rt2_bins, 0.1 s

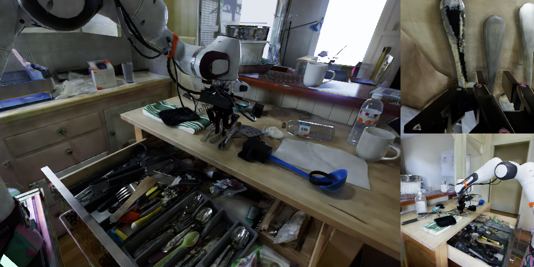R 693 -46 19, 0 0 -100, -23 97 0, 25. Camera 151 -533 402, 58 66 -48, 76 -65 3

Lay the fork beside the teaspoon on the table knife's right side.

0 128 128 128 128 128 128 188
